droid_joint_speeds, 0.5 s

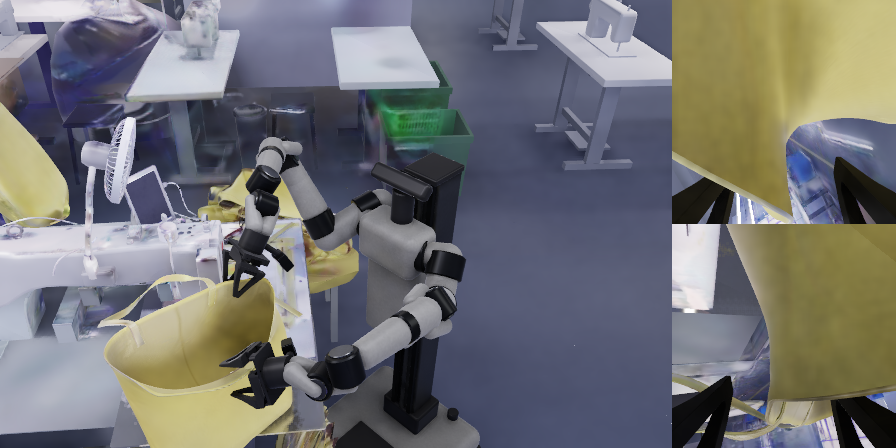R joints 18 149 86 -102 29 -22 -71, 538 -51 679, 61 2 -79, 26 94 22, 62. L joints 45 167 60 -53 29 -62 -3, 667 113 623, 50 -77 -39, 5 48 -88, 61. Torso joints 489. Base. Camera 1064 810 1517, -58 -59 -56, -72 70 0

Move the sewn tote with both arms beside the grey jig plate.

[0.01, 0.01, 0.00, 0.00, -0.01, 0.01, 0.01, 0.31, 0.01, 0.02, 0.00, 0.01, 0.00, 0.01, 0.00, 0.31, 0.000, 0.000, 0.000, 0.000]
